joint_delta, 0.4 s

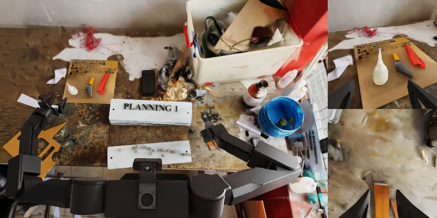R joints -47 66 79 -120 -71 -31 61, 319 -289 26, 15 7 -99, 41 -91 -1, 35. L joints 10 -61 -9 70 57 -34 -5, 489 496 123, 90 -35 -25, -36 -93 0, 75. Camera -7 -44 1234, 37 -1 -93, 1 -100 1

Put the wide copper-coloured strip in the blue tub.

R507494511499515492489501 L500500500500500500500501
